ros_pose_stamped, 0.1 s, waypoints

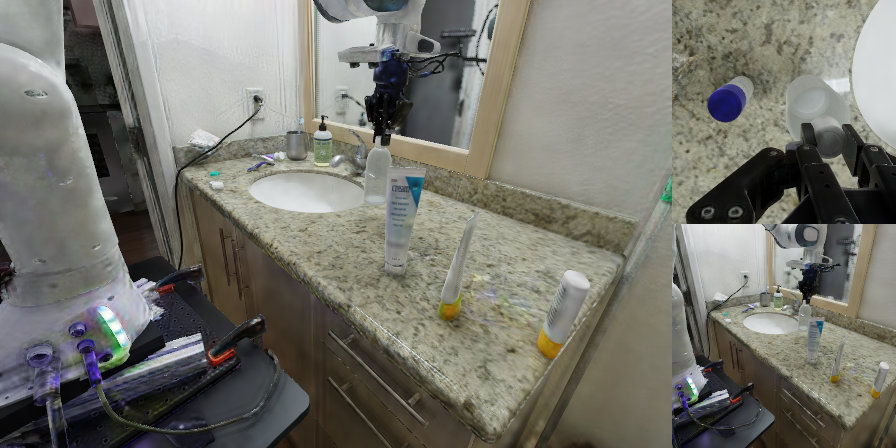R 578 -101 193, -7 2 -100, 27 96 0, 26. Camera -22 -512 330, 66 60 -44, 68 -73 2
pose: {position: {x: 0.5781, y: -0.1010, z: 0.1935}, orientation: {x: -0.139, y: -0.990, z: -0.006, w: 0.039}}
gripper: {position: 0.0260}

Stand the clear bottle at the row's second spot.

pose: {position: {x: 0.6467, y: -0.1601, z: 0.1935}, orientation: {x: -0.129, y: -0.991, z: -0.006, w: 0.042}}
gripper: {position: 0.0002}
